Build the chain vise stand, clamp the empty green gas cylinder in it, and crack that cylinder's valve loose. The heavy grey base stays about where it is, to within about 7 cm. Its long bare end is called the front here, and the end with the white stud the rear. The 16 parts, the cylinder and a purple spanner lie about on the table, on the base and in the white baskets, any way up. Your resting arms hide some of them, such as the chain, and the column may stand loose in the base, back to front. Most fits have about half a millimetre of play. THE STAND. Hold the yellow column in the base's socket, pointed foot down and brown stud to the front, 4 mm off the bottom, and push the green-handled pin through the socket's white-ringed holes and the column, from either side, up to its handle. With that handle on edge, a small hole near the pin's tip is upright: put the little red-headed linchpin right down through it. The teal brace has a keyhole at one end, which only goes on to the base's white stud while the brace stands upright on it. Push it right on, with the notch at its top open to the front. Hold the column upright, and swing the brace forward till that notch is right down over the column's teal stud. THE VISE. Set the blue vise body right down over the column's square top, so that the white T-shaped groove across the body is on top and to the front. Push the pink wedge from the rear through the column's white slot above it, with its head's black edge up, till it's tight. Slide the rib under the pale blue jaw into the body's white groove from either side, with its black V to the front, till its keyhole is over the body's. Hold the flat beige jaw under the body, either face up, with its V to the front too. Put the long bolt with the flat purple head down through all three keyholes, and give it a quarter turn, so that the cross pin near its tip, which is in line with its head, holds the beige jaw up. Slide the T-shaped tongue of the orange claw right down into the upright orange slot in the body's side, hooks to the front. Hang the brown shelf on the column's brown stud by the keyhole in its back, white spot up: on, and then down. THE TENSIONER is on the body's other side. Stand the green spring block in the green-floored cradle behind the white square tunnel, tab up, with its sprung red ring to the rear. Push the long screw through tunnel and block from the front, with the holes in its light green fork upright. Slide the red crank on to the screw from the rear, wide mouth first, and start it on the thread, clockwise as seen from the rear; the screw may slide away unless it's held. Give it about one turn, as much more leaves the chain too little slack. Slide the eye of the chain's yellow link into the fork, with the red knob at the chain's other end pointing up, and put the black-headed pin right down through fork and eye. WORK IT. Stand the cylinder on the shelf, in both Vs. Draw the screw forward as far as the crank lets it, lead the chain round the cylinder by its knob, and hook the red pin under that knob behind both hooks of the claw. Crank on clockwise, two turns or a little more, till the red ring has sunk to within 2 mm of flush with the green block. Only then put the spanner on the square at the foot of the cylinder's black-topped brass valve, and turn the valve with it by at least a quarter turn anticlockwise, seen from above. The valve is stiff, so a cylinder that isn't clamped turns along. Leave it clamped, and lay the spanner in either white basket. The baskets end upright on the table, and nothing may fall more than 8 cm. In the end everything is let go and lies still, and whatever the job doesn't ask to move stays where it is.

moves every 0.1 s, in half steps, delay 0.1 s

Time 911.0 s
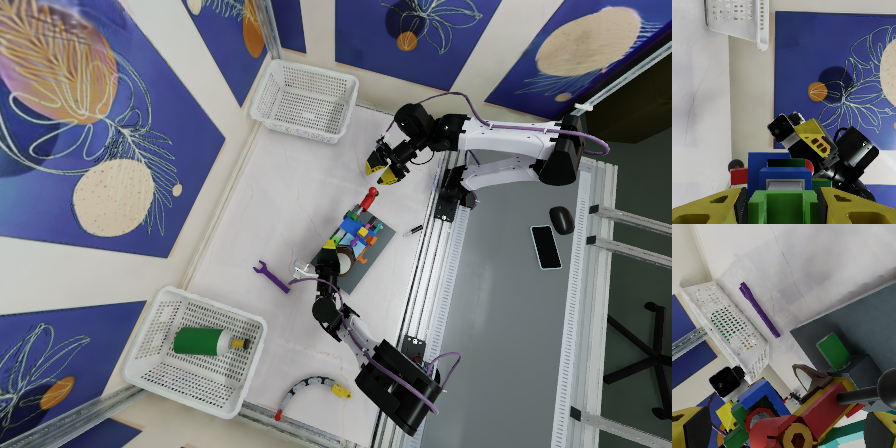C576 R524675328429553455564576488060 L494673278506501600497400501028

R512490500526470514500
R515490496530464517500
R517492495531460519500
R518494491531458519500
R518496489531456521500
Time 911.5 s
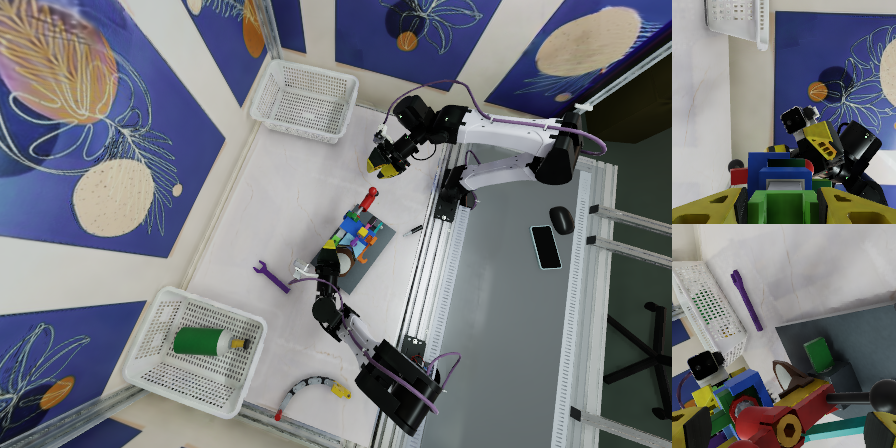C576 R525673330431555453557581511060 L494673278506501600497400501028

R518496487531456521500
R518496487531454523500
R516496486528454525500
R516496486528454525500
R515498484526456527500
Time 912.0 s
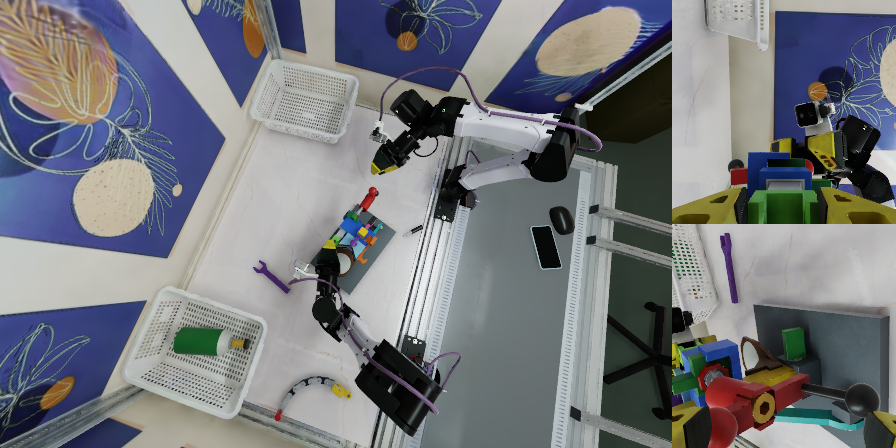C576 R526671330436557448540582540060 L494673278506501600497400501028

R515496482526456527500
R515496484526456529500
R513496484524456528500
R513496484523456530500
R511496482523456530500
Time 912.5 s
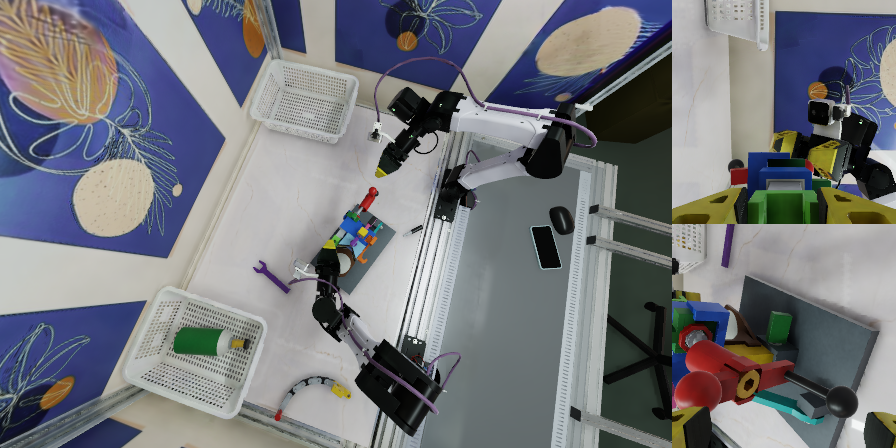C576 R527671329441557443515577561060 L494674278506501600497400501028

R511496482521456532500
R511494482521456532500
R511494482519456533500
R511494482519456533500
R511494482517458535500
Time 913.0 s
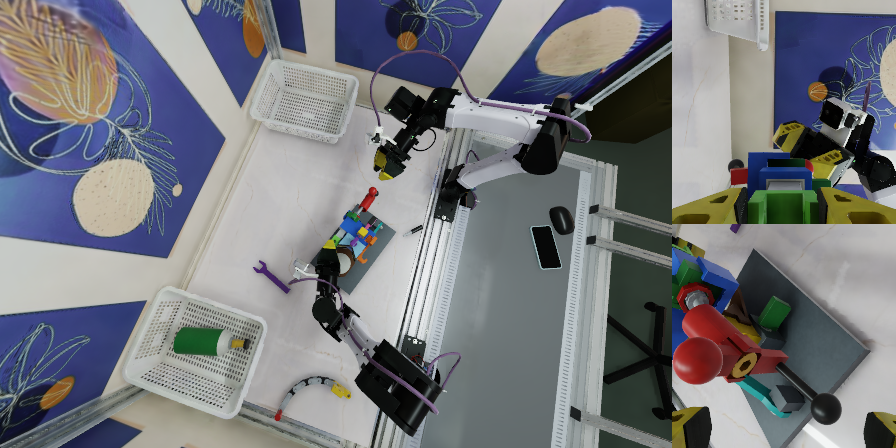C576 R528670328445556438484566574060 L494674278506501600497400501028

R511494482517458535500
R511494480515460535500
R509492479514460537500
R509492479512460536500
R507492479512460536500
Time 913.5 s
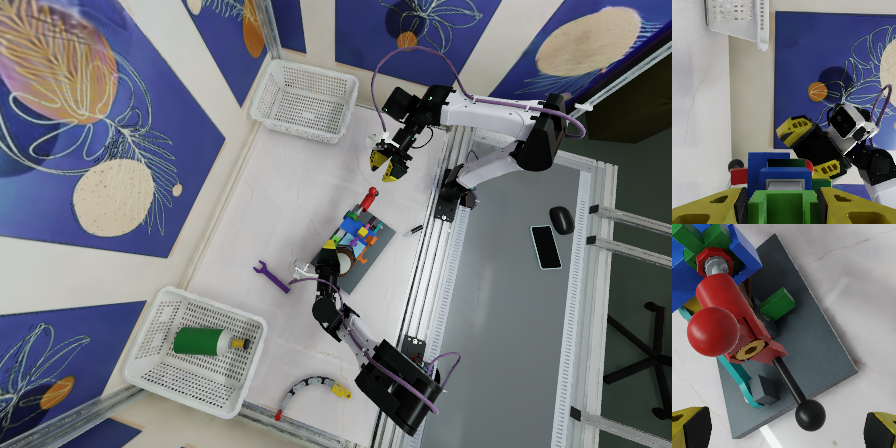C576 R528670327448554434454548575060 L494674278506501600497400501028

R507490479512460538500
R509490479510462538500
R509490479510462538500
R509490479508464538500
R507490479508466538500
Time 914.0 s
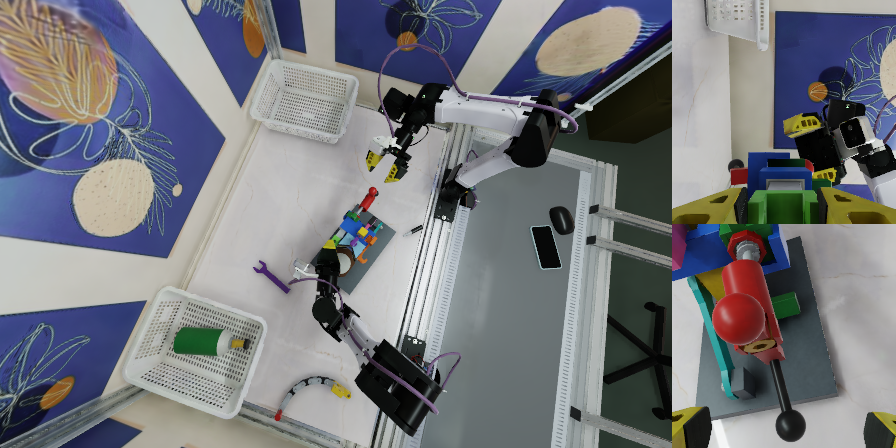C576 R527669326452551429429525566060 L494674278506501600497400501028

R508490477506468535500
R506492475502476525500
R503496470497482516500
R501500470492488509500
R499502467491492505500
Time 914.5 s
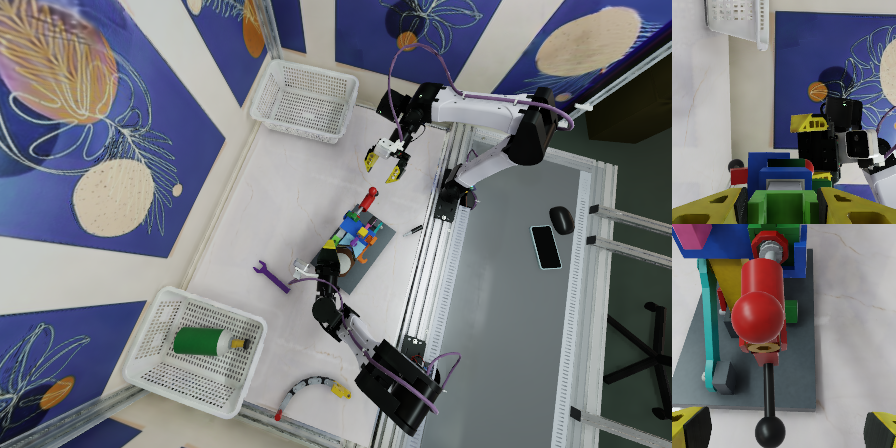C576 R527668325453549426418507557060 L494674278506501600497400501028

R497506469491492505500
R502508474491494503500
R506508477490498498500
R509506479488498496500
R511504480488498496500
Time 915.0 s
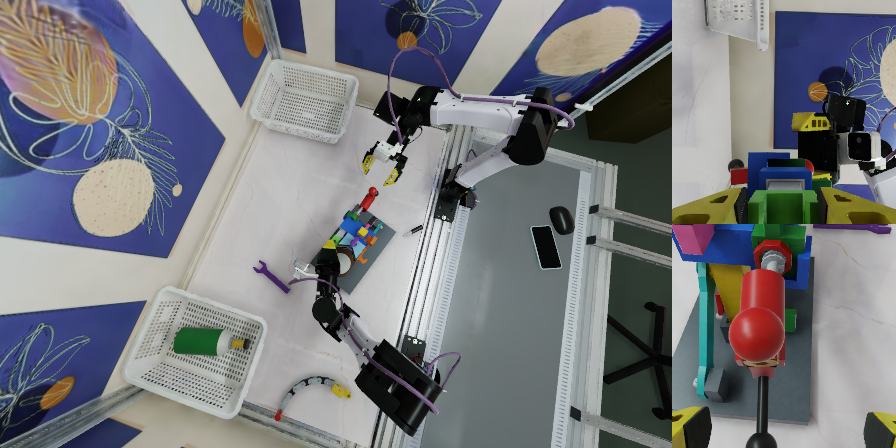C576 R525669323453548426416502554060 L494674278506501600497400501028

R511502480488498496500
R511504480488498496500
R509502483490498496500
R506498489494500497500
R503496494
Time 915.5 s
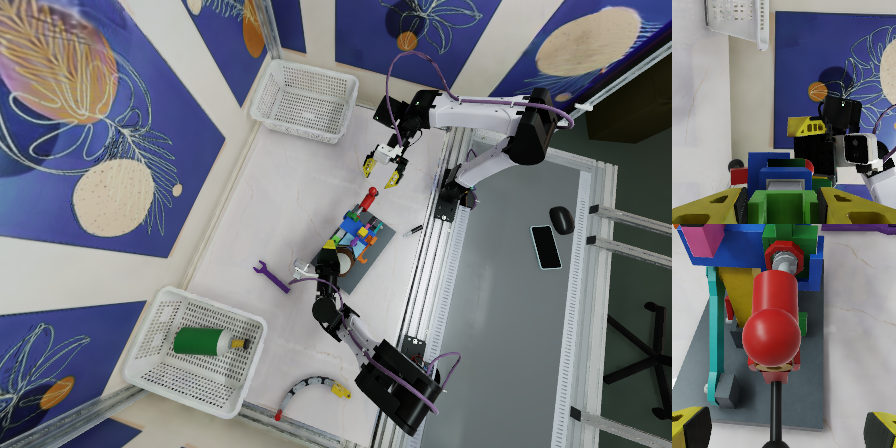C576 R526670321455546423416506553060 L494674278506501600497400501028

R503496496
hold
hold
hold
hold
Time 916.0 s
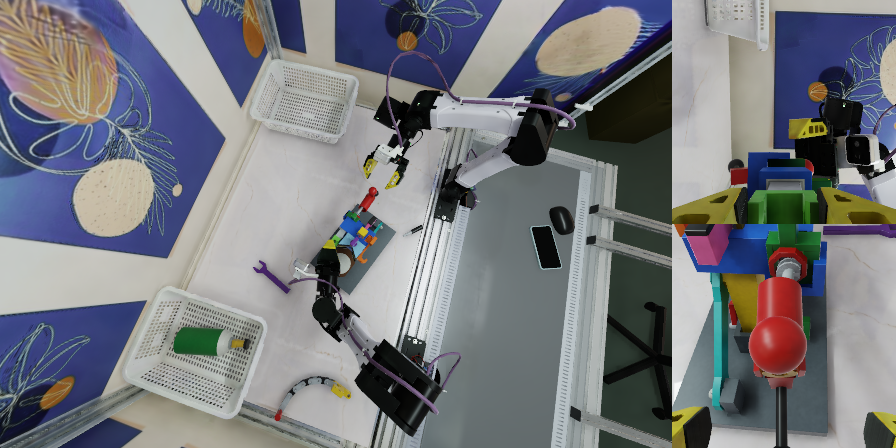C576 R527669320455545423416507554060 L494674278506501600497400501028

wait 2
R494508487
R488516474502498500500
R483520465
R476520472
R476514488504504501500
